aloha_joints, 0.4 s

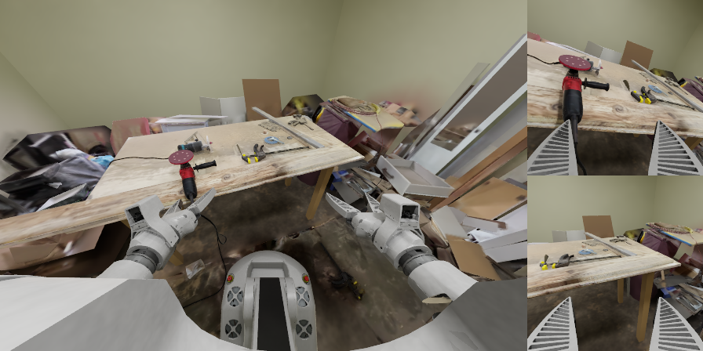R joints -144 5 8 -167 5 -24 7, 219 -254 162, 93 1 -35, 0 -100 -2, 119. L joints 142 -17 -9 -167 -18 30 -10, 221 257 159, 94 0 -35, 12 -94 33, 119. Base. Camera -104 27 552, 74 0 -67, 0 -100 0
[2.470, -0.300, -0.152, -2.919, -0.312, 0.520, -0.181, 0.99, -2.511, 0.079, 0.139, -2.918, 0.084, -0.419, 0.122, 0.99, 0.000, 0.000, 0.000]

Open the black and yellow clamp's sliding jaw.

[2.470, -0.300, -0.152, -2.919, -0.312, 0.520, -0.181, 0.99, -2.511, 0.079, 0.139, -2.918, 0.084, -0.419, 0.122, 0.99, 0.013, -0.016, 0.028]
